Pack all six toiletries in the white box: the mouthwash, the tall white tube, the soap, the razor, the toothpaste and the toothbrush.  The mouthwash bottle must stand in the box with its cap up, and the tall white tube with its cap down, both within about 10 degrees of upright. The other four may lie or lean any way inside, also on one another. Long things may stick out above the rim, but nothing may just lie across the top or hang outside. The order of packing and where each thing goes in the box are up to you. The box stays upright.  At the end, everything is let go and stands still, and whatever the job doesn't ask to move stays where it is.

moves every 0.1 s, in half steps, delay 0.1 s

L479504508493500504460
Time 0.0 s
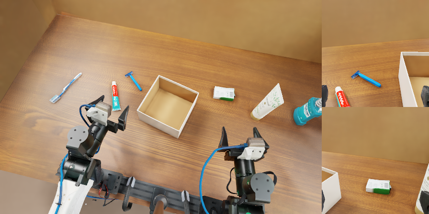C566 R567660302506502600600495494097 L464665330538509592592504462097

L459506518486502508460
L442504525480506512466
L450482522483518513484
L468466519491526513493
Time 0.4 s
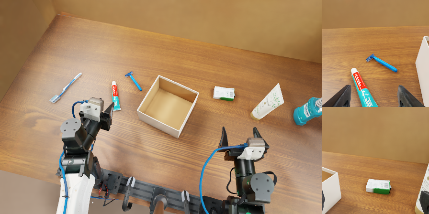C566 R567660302506502600600495494097 L450673334528527592596501471042

L471464523494530516500
L460468526493530519500
L447470532491526519500
L440470538494526523500
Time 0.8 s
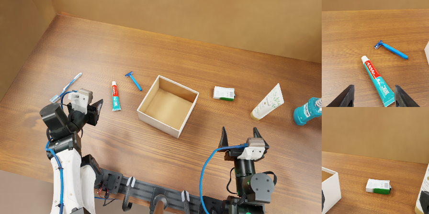C566 R567660302506502600600495494097 L441675338533543584593498464042

L435468541496524524500
L429470543495522526500
L425472544495520528500
L420474547495520528500
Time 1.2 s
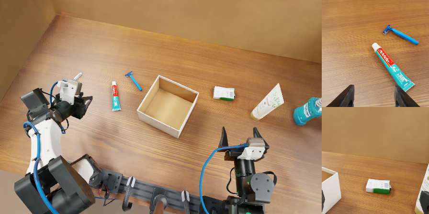C566 R567660302506502600600495494097 L430676342537557573590496457042

L414482547493518527500
L407486547489516528500
L405490546487514529500
L403492546487514529500
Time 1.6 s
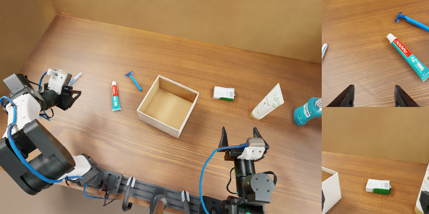C566 R567660302506502600600495494097 L418676348538568562587496451042

L402496544485512527500
L402498542485512527500
L407498539484512525500
L414498535486510523500
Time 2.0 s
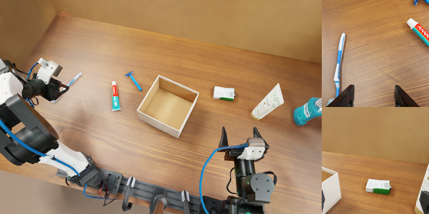C566 R567660302506502600600495494097 L405677354535579550584497446042

L426496531489510520500
L437496526492508517500
L446496521494506514500
L459496516497504511500
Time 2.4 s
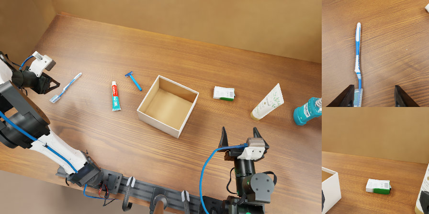C566 R567660302506502600600495494097 L396678358531585542582498443042

L463494515498504509500
L466494514498502507500
L465494516500502506500
L466494514500502506500
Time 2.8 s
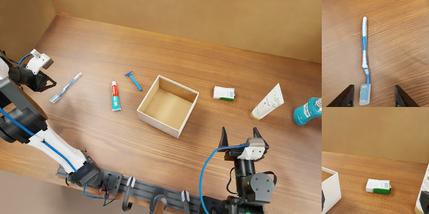C566 R567660302506502600600495494097 L393679359530587539581498442042

L468494513500502506500
L468494513498502507500
L474494511
L478494510
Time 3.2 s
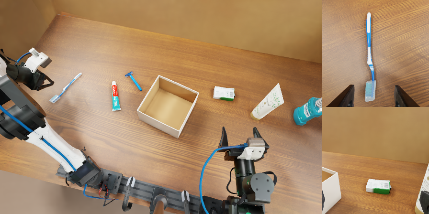C566 R567660302506502600600495494097 L390679360528589536581498441042

L484494509
L486494508
L486494508
L488494508
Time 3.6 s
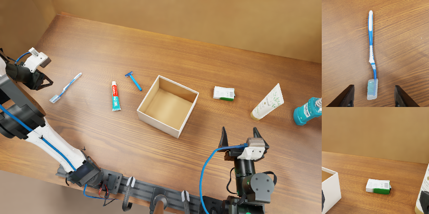C566 R567660302506502600600495494097 L390679360528589536581499441042

L490494507
L493496504
L497498503
hold
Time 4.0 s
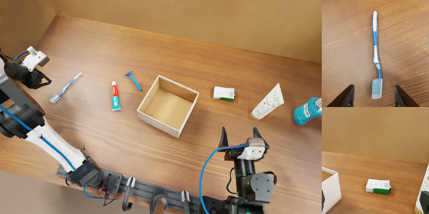C566 R567660302506502600600495494097 L388678361527589537581500441042

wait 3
L509518510
L518538518
L529564523499498496500
L543588521493498491500
L546578514491498490500
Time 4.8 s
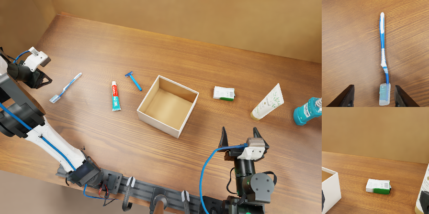C566 R567660302506502600600495494097 L388685365525588540580504441042

L543578513492496492500
L537572513494496493500
L536572509494496493500
L534568503492496492500
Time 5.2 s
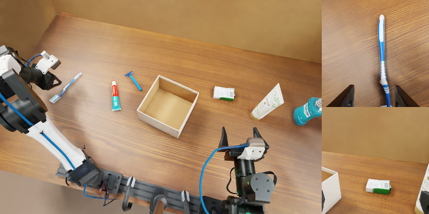C566 R567660302506502600600495494097 L392695369526588540581503441042

L530558502492496494500
L527548501493496496500
L527544499493498496500
L524538495493498496500
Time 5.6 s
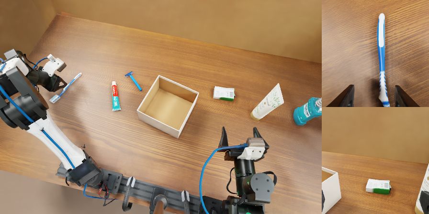C566 R567660302506502600600495494097 L394701371526588540581502441042

L521536494493498496500
L519534495493498496500
L520534497493498496500
L520534498495498497500
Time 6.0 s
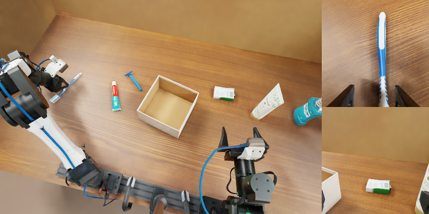C566 R567660302506502600600495494097 L394704372527588539581501442042

L518530499
L519524495493500498500
L520522490493500496500
L518518491493500498500
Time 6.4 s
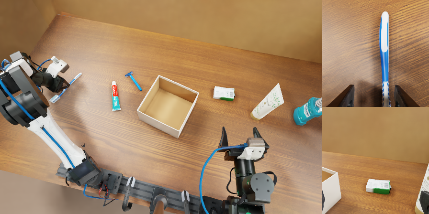C566 R567660302506502600600495494097 L394706373527588539581501442042

L519516493495500497500
L519514493495500497500
L516514491495498497500
L509510493
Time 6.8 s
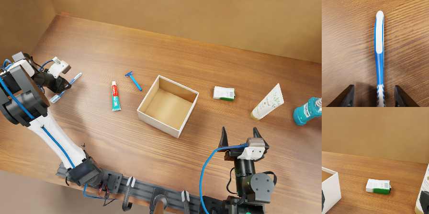C566 R567660302506502600600495494097 L396707372528588538581499441042

L501504498
hold
hold
hold
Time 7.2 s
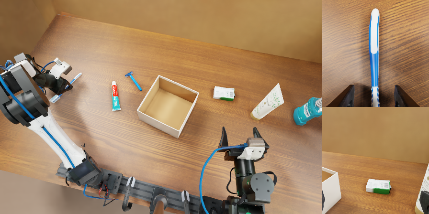C566 R567660302506502600600495494097 L396708372528588537582499442042

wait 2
L499500498500500500495
L500500500500500500495
L501500498500500500490
L499500498500500500490
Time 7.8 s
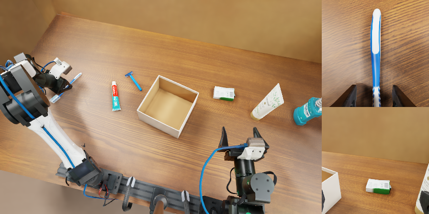C566 R567660302506502600600495494097 L396708372528588538582499443034

L499500498498502501490
L499500498499502502490
L498500499499500502490
L496500499499500502490
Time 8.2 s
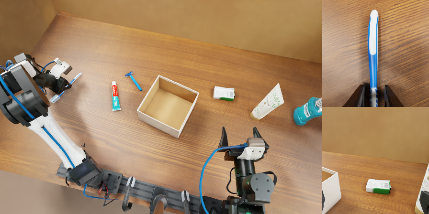C566 R567660302506502600600495494097 L397708372529588537582498442018

L496500501501500502491
L496500501501500502493
L496500501501500502494
L496500501501500502495
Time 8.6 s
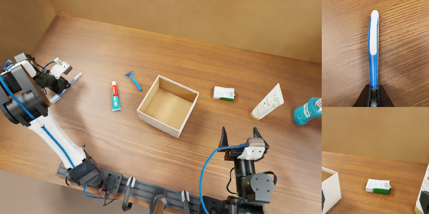C566 R567660302506502600600495494097 L397707372529588537582498442009

L496500501501500502495
L496500501501500502495
L493482506501500502505
L491464513
L494440514
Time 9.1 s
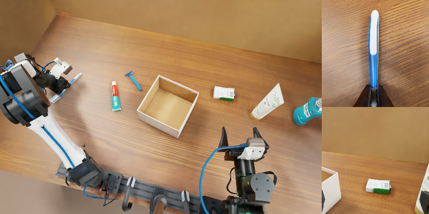C566 R567660302506502600600495494097 L397707371528589537582498443009

L499422519
L527410513507494502500
L550400507511488501500
L570402497511484501500
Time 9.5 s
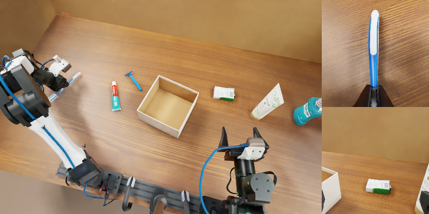C566 R567660302506502600600495494097 L399700371525591534583498444009

L581420485508480498500
L582440481503476495500
L556458486500480494500
L554460487503480495500
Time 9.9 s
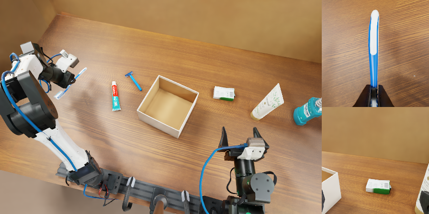C566 R567660302506502600600495494097 L412691368522591536586500450009

L562458483503478497500
L578452476503476497500
L584446482505476496500
L582450481505472495500
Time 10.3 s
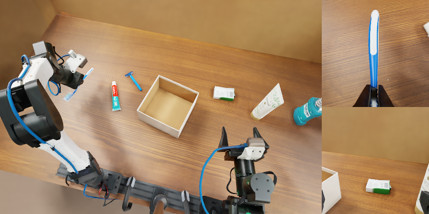C566 R567660302506502600600495494097 L423687364517591538590501457009

L579456480503470495500
L553466487503476495500
L553466487503476495500
L562468483503474495500
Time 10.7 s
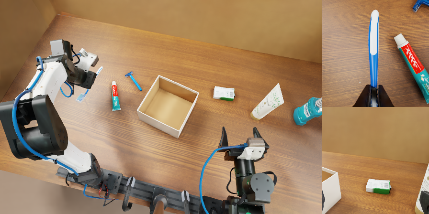C566 R567660302506502600600495494097 L433684362513591539594501466009

L579464478503474495500
L554466487505478495500
L551470483503474495500
L558474477501474496500
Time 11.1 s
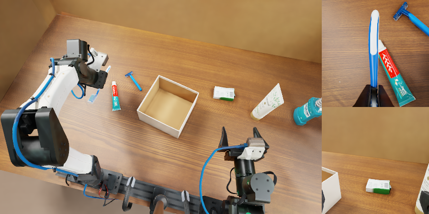C566 R567660302506502600600495494097 L444680359509591541596502474009

L577472472501472496500
L551474482503476495500
L548476480503474495500
L554476477501472498500
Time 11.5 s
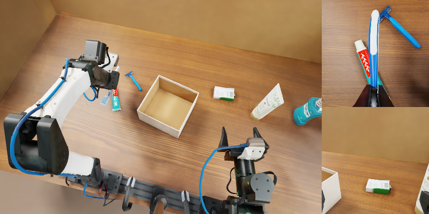C566 R567660302506502600600495494097 L455678356506591541598502482009

L573472473501472498500
L550470486505474495500
L548462495509472493500
L559456496509470495500
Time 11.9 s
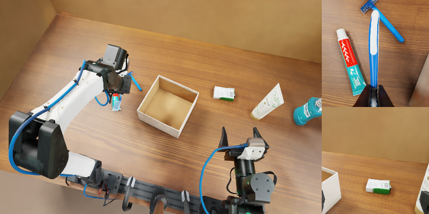C566 R567660302506502600600495494097 L465679351501592539599504488009

L579456492509472495500
L554466501509474493500
L552476500507472496500
L561476495507470496500
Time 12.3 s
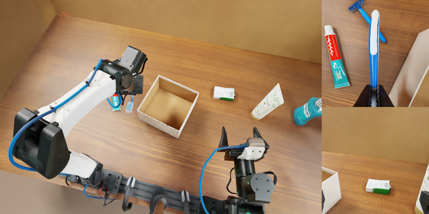C566 R567660302506502600600495494097 L476675348496591541600504499009

L581474492507470496500
L555476497507474494500
L554476499509472495500
L563476495509472495500
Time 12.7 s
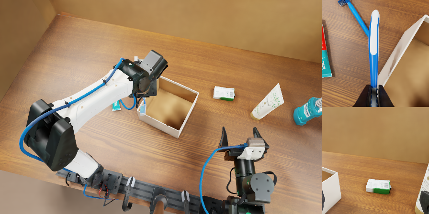C566 R567660302506502600600495494097 L486674345492591541600506508009

L577478493509472495500
L571480493509474495500
L559482496509474493500
L548482499509476493500
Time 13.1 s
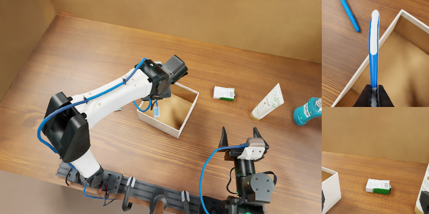C566 R567660302506502600600495494097 L498674342487590542598507516009

L540482501509480493500
L528482503507484494500
L523484502505488496500
L523484502505490496500
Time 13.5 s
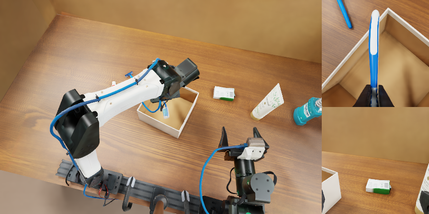C566 R567660302506502600600495494097 L503673342485589543597505523009

L525486501505490496500
L525486501503492497500
L523486502503492497500
L523486502503492497500
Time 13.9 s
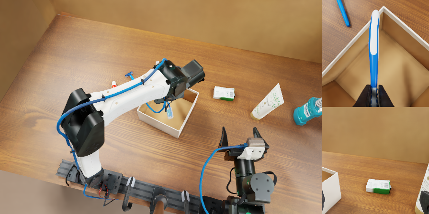C566 R567660302506502600600495494097 L506673341484589543596505526009

L519486501503492497500
L513486503503494497500
L509488504503496497500
L507488504
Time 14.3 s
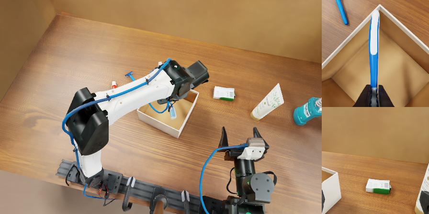C566 R567660302506502600600495494097 L508673341483588543596505528009

L507488502
L507488502
L505490503
L503494503
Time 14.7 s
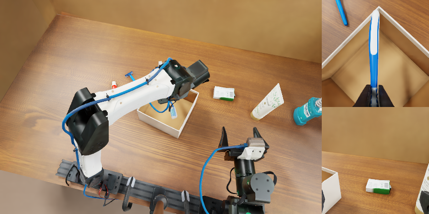C566 R567660302506502600600495494097 L508672341483588544596504529009

hold
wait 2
L498516499
L497532497499498498500
L492548494
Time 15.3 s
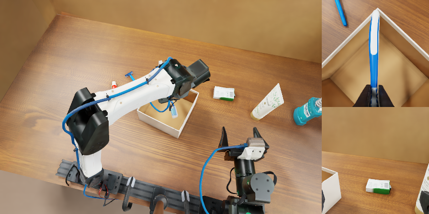C566 R567660302506502600600495494097 L509672342484588545596502529009

L487560489
L487562491
L487564491495498505500
L487574491495498505500
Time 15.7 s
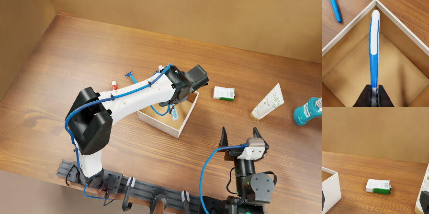C566 R567660302506502600600495494097 L509679342485588545596501530009

L487582491495498505500
L485586490495500505500
L482582488495500505500
L482560488495500505500
